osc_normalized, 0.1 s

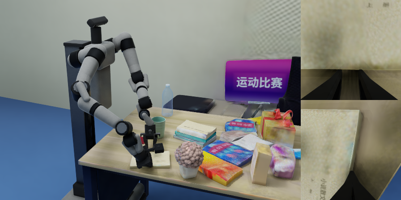R 452 -379 22, 27 53 -80, 48 -80 -36, 0. L 398 -230 15, 13 -31 -94, -94 -33 -2, 23. Camera 921 -1649 847, -33 88 -34, 94 35 0

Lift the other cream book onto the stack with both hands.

[0.000, 0.012, 0.072, 0.004, -0.004, -0.002, 1.00, -0.005, 0.015, 0.060, 0.007, 0.003, 0.004, 0.47]
